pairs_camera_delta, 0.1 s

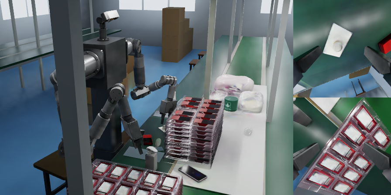R -40 243 1457, 29 93 23, 31 14 -94, 80. L 133 171 2187, -18 96 20, -57 7 -82, 80. Camera 978, 0 -94 -34

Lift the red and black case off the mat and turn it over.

R: position x=+1 y=-1 z=-2 | L: position x=+2 y=-7 z=-10 rotation rx=-8.0 ry=-2.4 rz=+2.3 grip=+1
